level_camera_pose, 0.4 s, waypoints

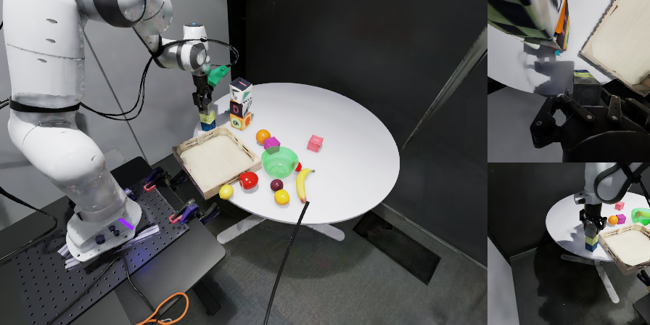R -183 619 919, 0 100 2, -38 2 -92, 78. Camera 758, 0 75 67, 100 0 0
R454655480500600502462502408078

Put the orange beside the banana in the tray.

R455642474500600501461500408078
